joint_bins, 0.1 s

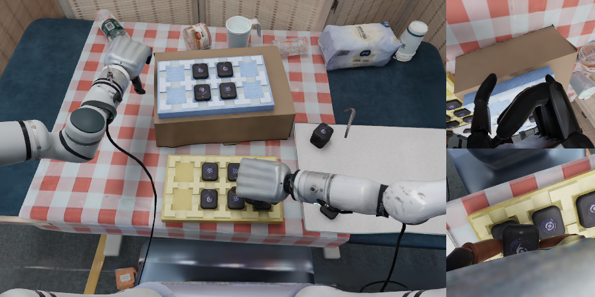R joints 39 -80 17 -116 -56 21 -98, 268 -71 78, 0 0 -100, 34 94 0, 39, tips -5 90 127, -14 123 156, -17 76 90, -33 82 79, -47 83 64. L joints -46 -91 -36 -83 27 50 77, 555 203 141, 21 -41 -89, 96 -9 27, 74, tips 30 82 134, 44 144 144, 33 86 79, 49 84 69, 60 88 52. Camera 13 15 723, 50 -2 -87, 0 -100 2

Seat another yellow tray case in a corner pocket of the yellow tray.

142 124 126 131 132 130 132 50 128 128 128 128 128 128 128 128 128 128 128 128 128 128 128 128 128 128 128 128 128 128 192 128 128 128 128 128 128 128 128 128 128 128 128 128 128 128
